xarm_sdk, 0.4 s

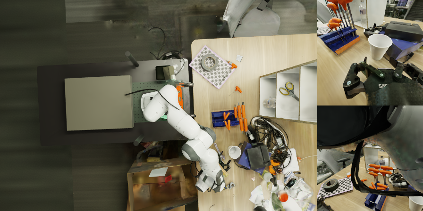R 479 -400 68, 65 57 -50, 65 -76 -2, 80. Camera 44 -2 1996, -4 -1 -100, 100 -1 -4
arm.set_servo_cartesian([478.7, -399.8, 67.6, -178.0, -60.2, 39.0])
arm.set_gripper_position(850)

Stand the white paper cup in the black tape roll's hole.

arm.set_servo_cartesian([485.2, -406.4, 66.2, -180.1, -62.1, 39.9])
